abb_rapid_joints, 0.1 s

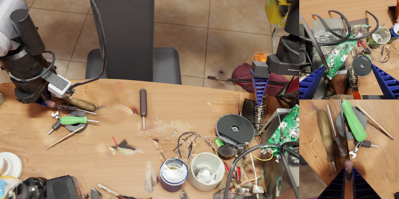R joints -53 -65 93 -116 -45 51 -72, 219 -232 40, 5 10 -99, 89 -46 0, 16. L joints 7 29 17 -130 38 86 92, 337 336 197, 53 -8 -84, -15 -99 0, 103. Camera 650 36 753, -52 2 -86, 3 100 0
T_ROB_R: MoveAbsJ [-53.2,-65.1,93.2,-115.5,-45.1,51.3,-71.9], vmax, fine, tool0;
T_ROB_R: g_MoveTo 15.5;
T_ROB_L: MoveAbsJ [6.7,29.3,17.2,-130.3,37.7,85.8,92.0], vmax, fine, tool0;
T_ROB_L: g_MoveTo 103.4;

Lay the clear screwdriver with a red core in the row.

T_ROB_R: MoveAbsJ [-55.9,-69.0,92.0,-122.0,-47.6,54.3,-71.2], vmax, fine, tool0;
T_ROB_R: g_MoveTo 0.0;
